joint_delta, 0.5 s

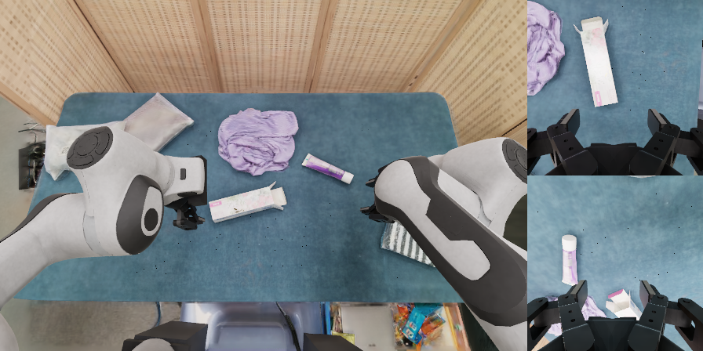R joints 4 -12 -10 -149 23 139 34, 443 -252 211, 11 28 -95, -97 22 -4, 59. L joints -9 -20 0 -156 -20 140 42, 394 151 215, 6 -24 -97, -99 -15 -2, 78. Camera 225 -13 873, 36 3 -93, 8 -100 0

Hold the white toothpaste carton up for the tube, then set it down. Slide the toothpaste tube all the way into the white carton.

R514678479596727533338501 L424639514530283625598501
